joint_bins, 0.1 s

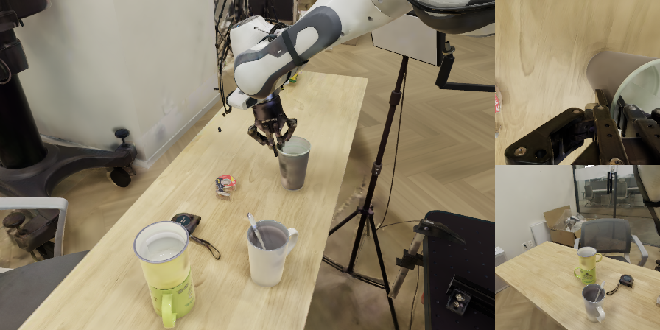R joints -42 52 11 -78 -22 117 -125, 542 -417 116, -26 -6 -96, -94 -22 26, 7. Camera 346 368 663, 27 -76 -59, -94 -34 0

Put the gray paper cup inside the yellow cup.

128 128 128 128 128 128 128 21
